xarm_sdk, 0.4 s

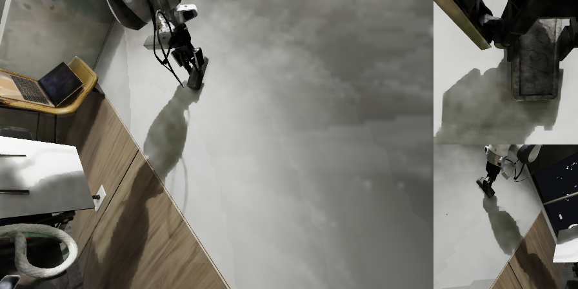R 658 80 522, 86 -20 -48, -3 -94 33, 50. Camera 170 -483 513, 83 50 -24, 55 -63 55
arm.set_servo_cartesian([658.1, 79.9, 522.4, 145.2, -54.4, 27.6])
arm.set_gripper_position(482)

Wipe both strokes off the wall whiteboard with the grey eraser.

arm.set_servo_cartesian([657.6, 6.8, 527.2, 139.8, -52.7, 32.8])
arm.set_gripper_position(88)
